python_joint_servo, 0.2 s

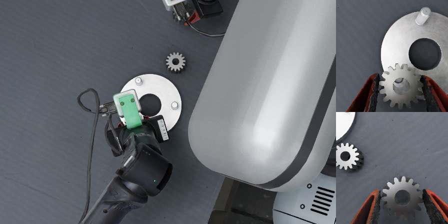R joints 5 113 -33 -56 -64 44, 293 -231 71, 33 31 -89, 69 -72 0, 42. L joints -6 154 -44 59 85 -54, 299 24 59, 30 -37 -88, -78 -63 0, 42. Camera 189 119 960, 6 -16 -99, -93 -36 0
right.servo_j([0.094, 1.975, -0.577, -0.979, -1.110, 0.766])
right.gripper.move(0.042)
left.servo_j([-0.101, 2.681, -0.770, 1.022, 1.491, -0.943])
left.gripper.move(0.042)

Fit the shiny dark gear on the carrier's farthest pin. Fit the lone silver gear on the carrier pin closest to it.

right.gripper.move(0.030)
left.servo_j([-0.082, 2.673, -0.778, 1.040, 1.477, -0.928])
left.gripper.move(0.030)
